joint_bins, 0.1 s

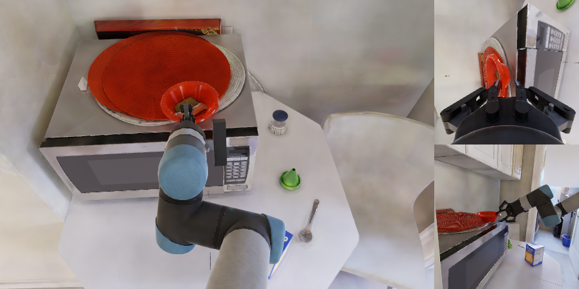R joints -185 -85 123 -184 -74 80, 614 149 353, 82 20 -53, -52 -13 -85, 33. Camera 129 -9 912, 61 11 -78, 18 -98 -1

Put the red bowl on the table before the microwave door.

128 129 128 128 128 128 99
